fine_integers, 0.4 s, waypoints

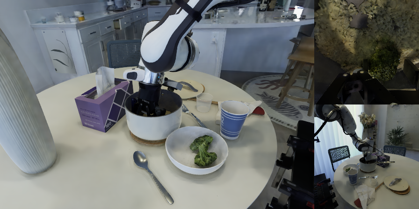R 637 121 37, 1 27 -96, -99 15 3, 60. Camera 302 503 435, 50 -70 -51, -82 -57 -3
63697,12113,3686,-19061,22342,3003,6026

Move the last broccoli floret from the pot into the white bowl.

64230,12059,3280,-18976,22275,2622,5644
